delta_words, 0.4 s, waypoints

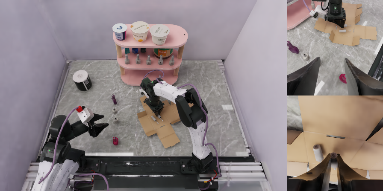R 74 940 481, 0 100 1, 81 0 58, 13. L -187 740 345, 80 17 57, 58 -1 -81, 47. Camera 966, 0 84 54, 100 0 0

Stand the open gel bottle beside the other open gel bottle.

R tipaway 1 open 11 L right 0 tipaway 0 close 1
